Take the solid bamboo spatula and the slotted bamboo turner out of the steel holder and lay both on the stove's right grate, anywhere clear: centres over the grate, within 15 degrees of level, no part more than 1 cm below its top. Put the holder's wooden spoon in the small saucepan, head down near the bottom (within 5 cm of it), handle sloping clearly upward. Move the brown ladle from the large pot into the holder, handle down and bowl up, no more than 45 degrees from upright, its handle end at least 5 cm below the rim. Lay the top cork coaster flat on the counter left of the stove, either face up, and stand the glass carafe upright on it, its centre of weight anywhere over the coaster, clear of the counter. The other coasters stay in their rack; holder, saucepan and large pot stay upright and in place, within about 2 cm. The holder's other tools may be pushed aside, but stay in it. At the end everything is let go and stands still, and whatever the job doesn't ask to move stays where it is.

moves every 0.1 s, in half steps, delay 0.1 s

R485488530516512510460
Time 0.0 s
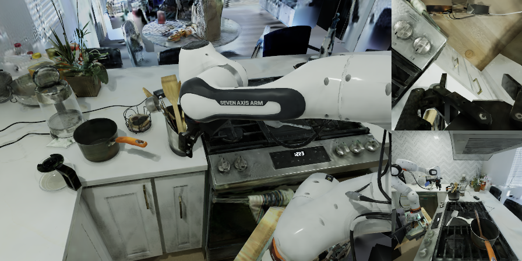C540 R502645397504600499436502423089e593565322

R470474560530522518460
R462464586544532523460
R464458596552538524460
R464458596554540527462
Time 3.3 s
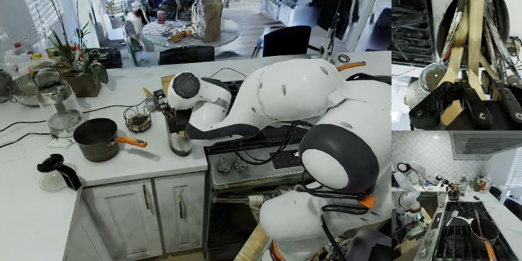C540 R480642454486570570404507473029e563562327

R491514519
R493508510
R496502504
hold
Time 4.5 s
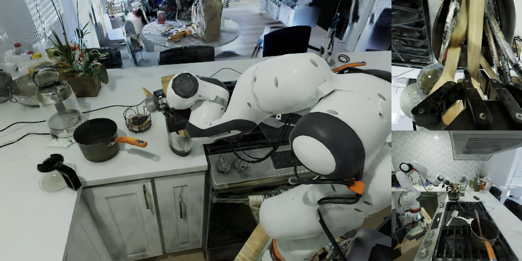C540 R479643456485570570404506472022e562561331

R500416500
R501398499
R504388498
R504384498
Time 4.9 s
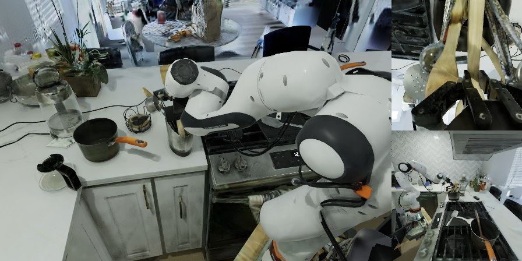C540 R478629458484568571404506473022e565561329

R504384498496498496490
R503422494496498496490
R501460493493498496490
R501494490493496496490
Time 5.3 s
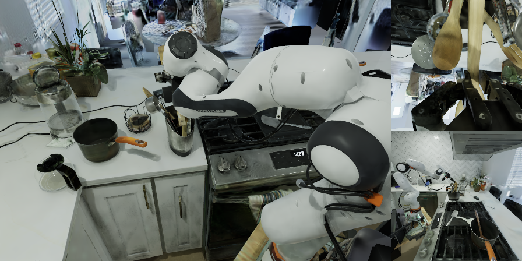C540 R478614460485567573404507474022e567561326

R501508490491496497490
R501510490491496497490
R501510490491496497490
R500508492494496497490
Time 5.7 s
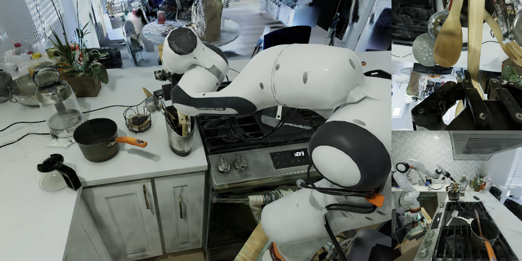C540 R479614459485569571404507474022e567561326

R500506494
R500504497
hold
hold
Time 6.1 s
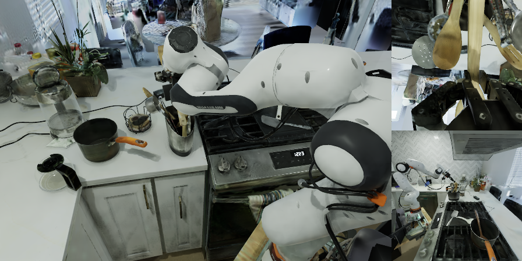C540 R478615458485570570404507472022e568561326

hold
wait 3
R538490481
R575480461
R615476449499502499490
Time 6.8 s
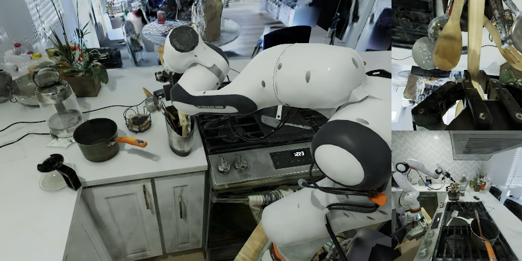C540 R481615458484571569404507472022e570562324

R641474439499502499490
R659488447491504497490
R667506458486506495490
R675528476477508492490
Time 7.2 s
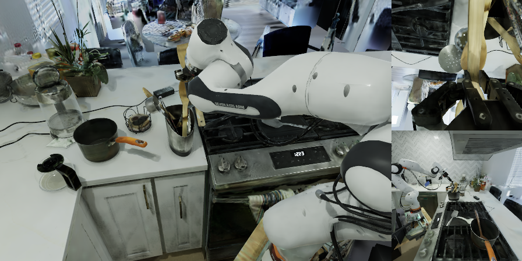C540 R502612453487574566404507474022e579564315

R677542492472508492490
R674548503469508492490
R671548509469508492490
R669546512469510492490
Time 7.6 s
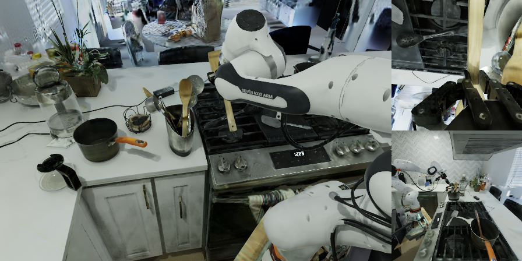C540 R531619453494585553403507477022e586566311

R669544512469510492490
R670540519467510491490
R670538527469510489490
R671542538469512489490
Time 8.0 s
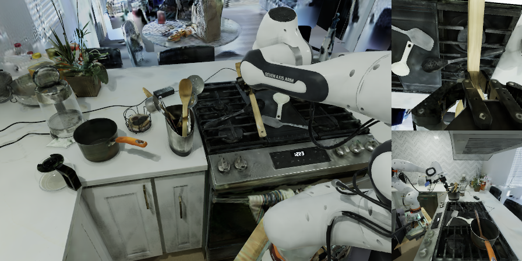C540 R557627454499593537402507480022e589566314

R669546545470512488490
R671550553470512488490
R671552555471512487490
R671556561473510488490
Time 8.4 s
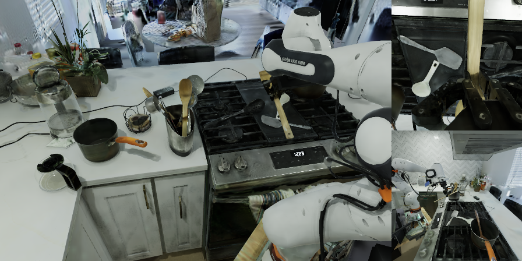C540 R582636458504597522402507484022e587563324

R671558564473510488490
R671560567473510488490
R673562568473512488490
R673564571471510487490
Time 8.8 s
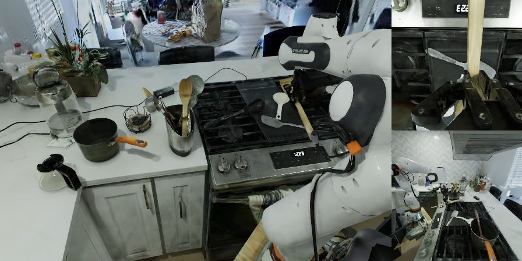C540 R607646465507599509401508486022e583562342

R674564572471510487490
R676566574473510485490
R677566575473510485490
R673564577473508485490
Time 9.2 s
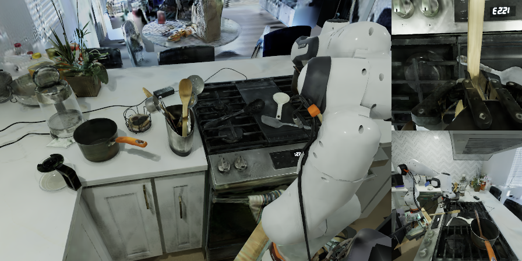C540 R631657472510599496401510489022e579566366

R669562578474508486490
R660556581478506488490
R652552584483504489490
R639546586488504492490
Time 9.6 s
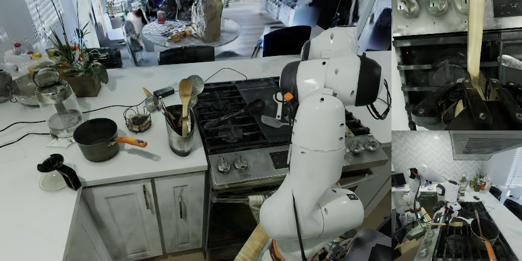C540 R653665480514598486401513491022e581579389

R629542587491502495490
R614536581496502496490
R601534574
R578534560
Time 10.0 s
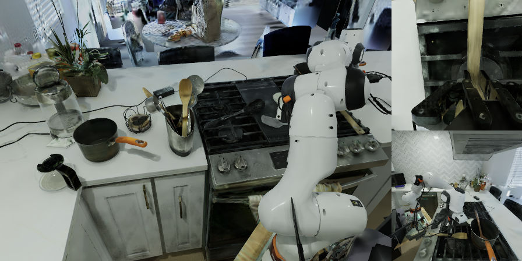C540 R669671490515597483401514490022e590595403

R561536549
R542540537
R529540530
R520540522
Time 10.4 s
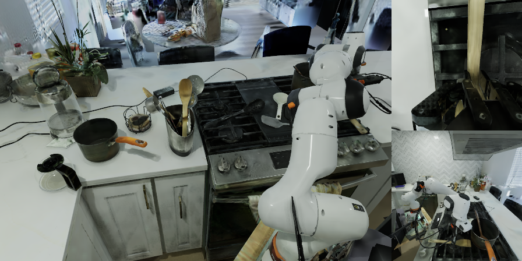C540 R675677496516597482402514489022e597607408

R517538517
R516524510
R516514507501506499490
R517504505503508500490
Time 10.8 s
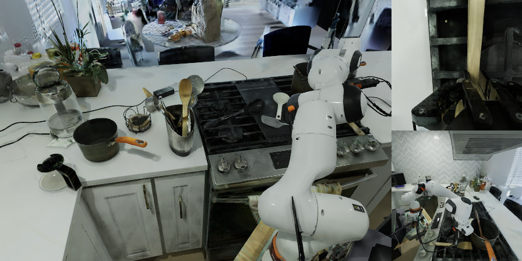C540 R675682498517597482402515488022e598611410

R517502502503508500490
R516502501503508500490
R516502501503508500490
R511502500501508499490
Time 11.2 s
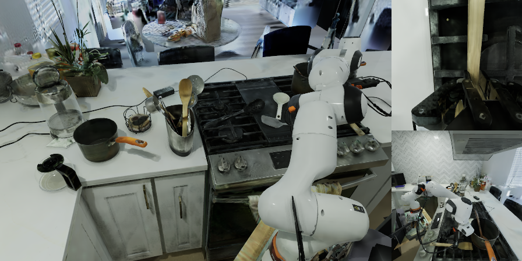C540 R676682498516597482402514489022e599612410

R508502500501506499490
hold
hold
hold
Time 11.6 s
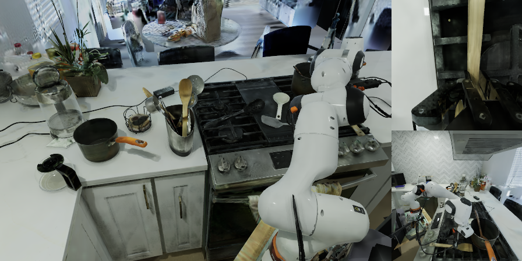C540 R677682498516597483401514492022e601613410

hold
hold
hold
R500498497499500499514
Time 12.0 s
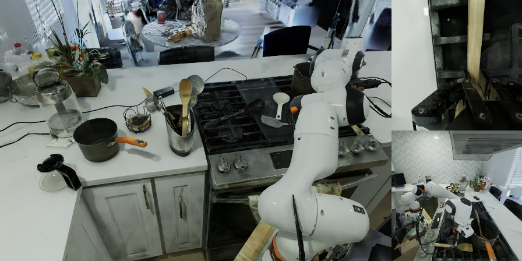C540 R677682498515597483401514492022e601613410

R500498497499500499512
R498474496499500499512
R496450493499500499506
R477428481
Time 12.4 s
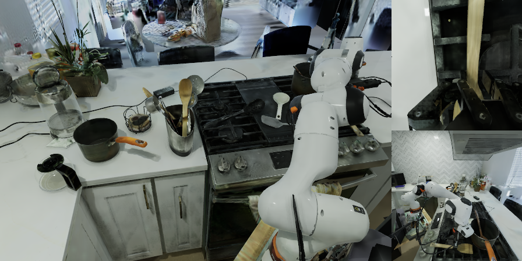C540 R677681498516597482402515491034e600611409

R458412468
R414414440
R374426415
R341440401503500506500
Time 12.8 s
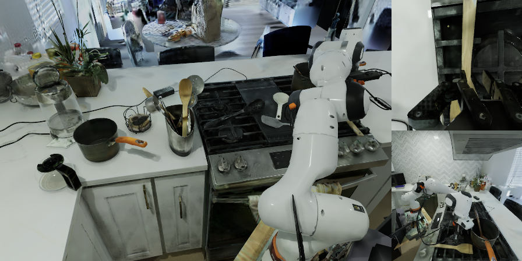C540 R671669496520596482402518491034e593602405

R320456387507500510500
R309482367510502515500
R307514346510504521500
R305542336513502524500
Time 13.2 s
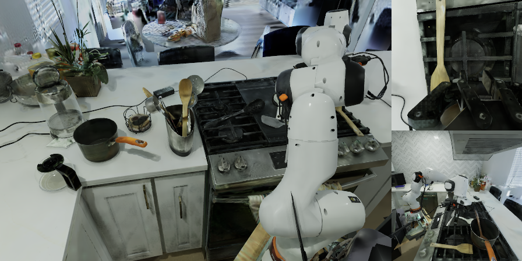C540 R647650494523597493403523492034e579580390

R301556338515502525500
R295556344519500524500
R290544355523496522500
R291514378530494521500
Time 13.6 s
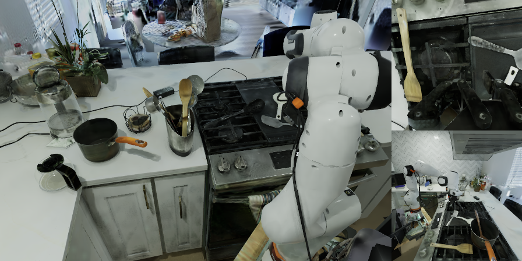C540 R621652479518598500402518495034e577566365

R294482397537494519500
R303466406540496519500
R311462408540496516500
R317464411540498516500
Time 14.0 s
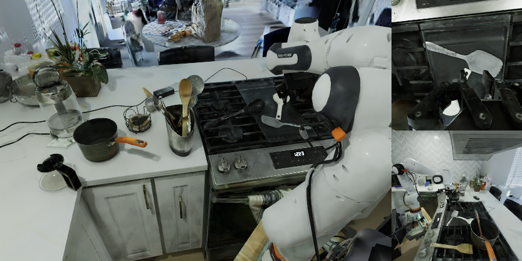C540 R590647469512598517401513496034e581561340

R321466415539498515500
R324470418539498515500
R327470421537498513500
R330476421539498515500
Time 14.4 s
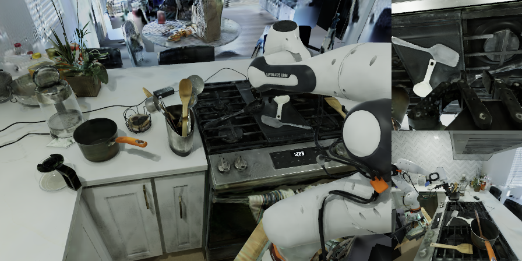C540 R562640460507593536400509497034e585563321

R333478423539496515500
R338484426540496516500
R341488429541494517500
R348496433544494520500
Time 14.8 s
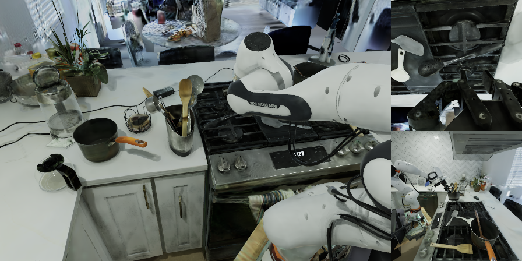C540 R534635451501584554400504495034e585567310

R356502434544494520500
R358508437547492520500
R360510441551492521500
R380516460546494519500
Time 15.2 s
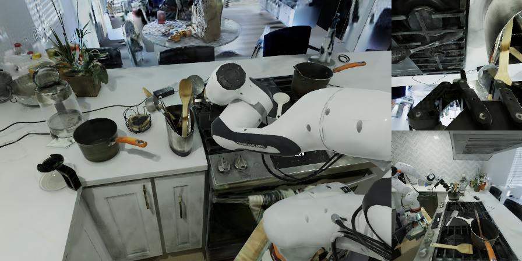C540 R506634442489567573401495489034e577570302

R402522481539496517500
R444530521526500511500
R474534553516502507500
R500522552509504505500
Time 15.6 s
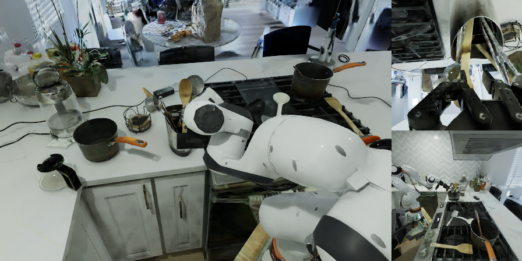C540 R491639440483555582402491485034e561573297

R505504538504504504500
R503494520
R500488508
R500490506
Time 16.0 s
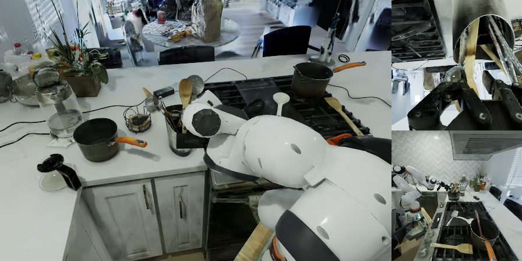C540 R491641444484553583401491486034e552574299

R503492506
R503492506
R504494504
R504496504
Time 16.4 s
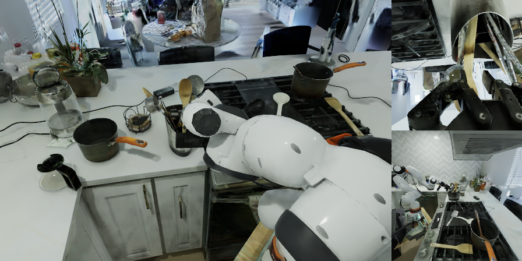C540 R491641444483553583401490486034e552574299

R504496501
R504498501
R503498500
hold
R498508517
R494520536
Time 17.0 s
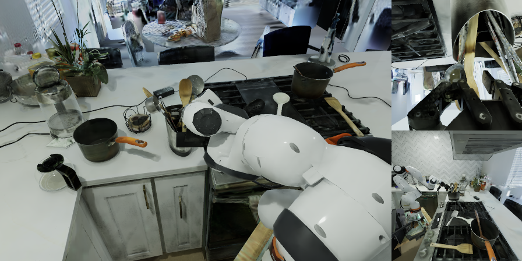C540 R491640445483553583401490486034e550574300

R491528547
R487534551
R483534547
R481530543
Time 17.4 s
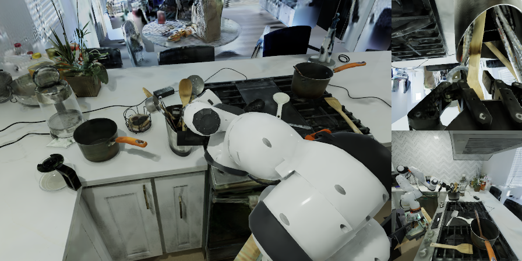C540 R492644452484552584401491487034e542575304

R480524536
R481522532
R482514522
R486510512
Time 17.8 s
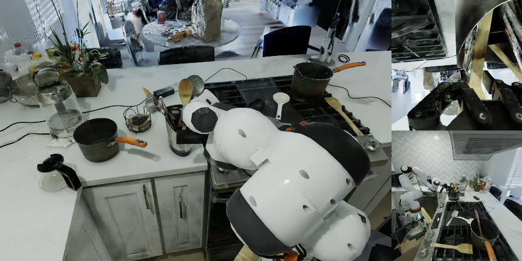C540 R490647457484552584401491487034e536575309

R489506506
R489506503
R490506502
R490506502
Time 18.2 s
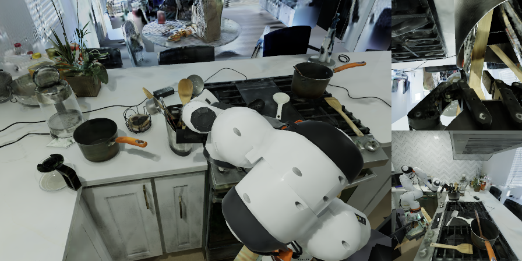C540 R490647457484552584401491486034e535575311

R490506502
R492504500
R494502500
hold
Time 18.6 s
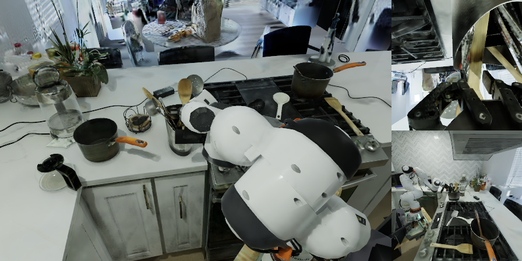C540 R489648457483553583402490486034e535575312

R501496501
R504496501
R504496501
R504498498
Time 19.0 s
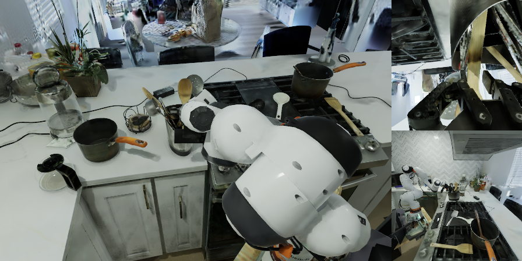C540 R488648457482553583402489486034e535575312

R504498498
R504498498
R504498498
R504498498
R504498498503502497466
R504498498503502497466
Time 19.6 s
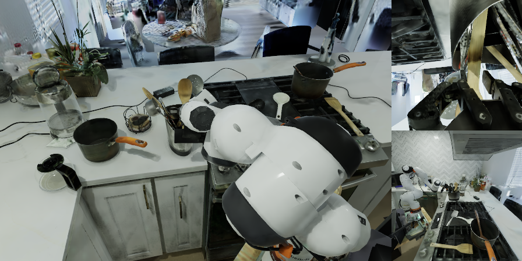C540 R489648458483553583402489486031e535575312

R503498497501502499469
R501500499501502499476
R499486499500500500477
R494470500500500500477
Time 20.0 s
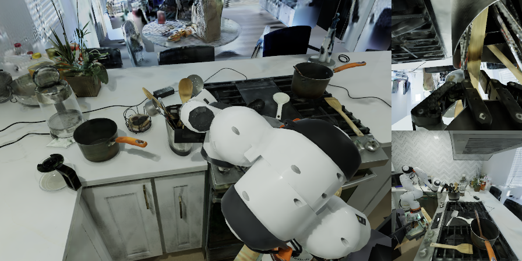C540 R489647458484552584401490487023e535575311

R489446503
R482426505
R476408508
R475400509494498503490
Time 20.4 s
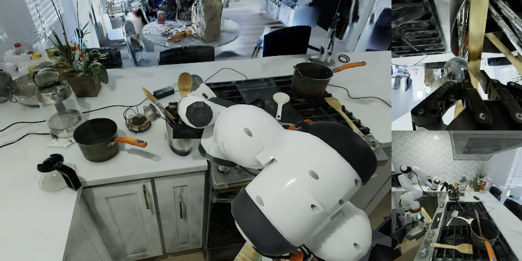C540 R488637457486550585401492488023e541573308

R476398510493496502490
R478398512493496502490
R480398512493496502490
R483396512492496500490
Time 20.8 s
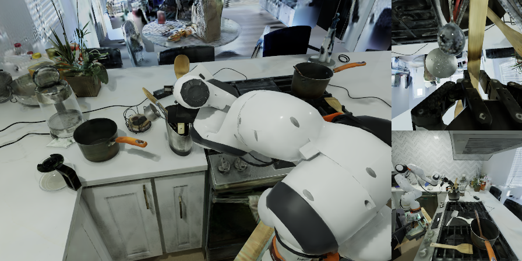C540 R485619457485550586401491488023e553569307

R488432513492496500490
R490468513492496500490
R496502516493498499490
R498516517493498499490
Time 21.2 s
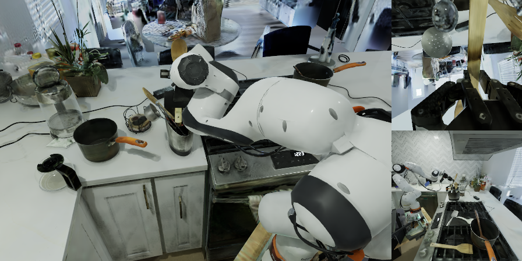C540 R484609456484550585401490487023e559568308

R500514517
R499512516
R498506514
R499504510
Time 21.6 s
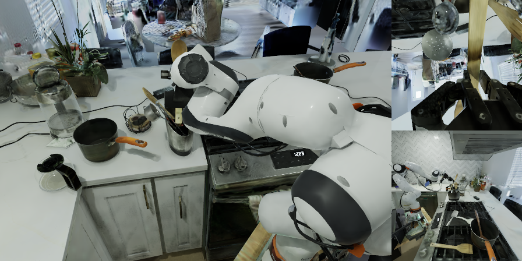C540 R484610458484552584401490487023e559567310

R497500506
hold
hold
R503498497
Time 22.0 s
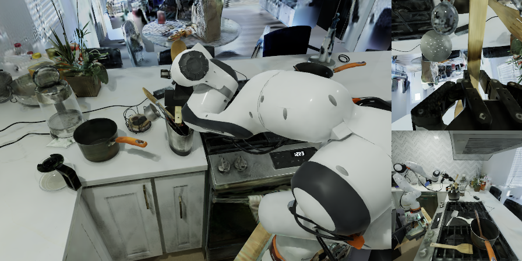C540 R483611459483553583401490487023e560566312

R503498497
R504498498
R504498498
R504498498
R504498498
R504498498
R499490469492498523490
R493482438483496544490
R487478410473494563490
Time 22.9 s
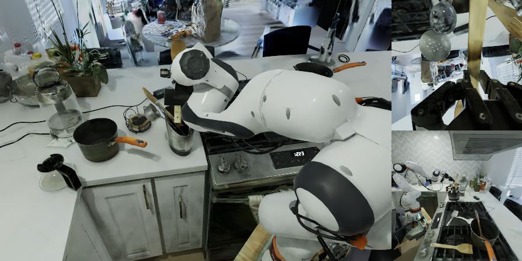C540 R483609456479554581402482487023e564566311

R482478397469492570490
R464484405461494567490
R446488415455496562490
R412496438443500551490
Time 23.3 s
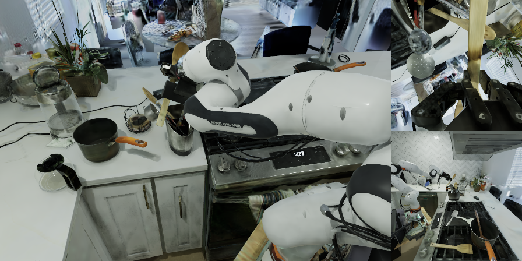C540 R478604443458557570415448491023e579565312

R383504458433502541490
R357504477424504536490
R334502491422506533490
R323502503419506533490
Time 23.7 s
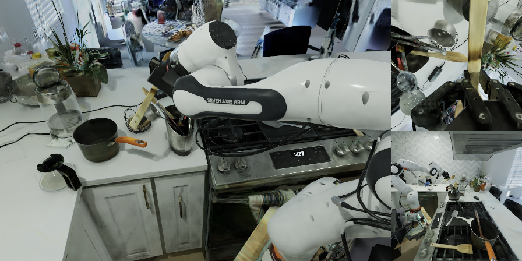C540 R463604434446569549426434511023e581563321

R318504506417506532490
R318510509419510530490
R322516510421514527490
R325532515426524526490
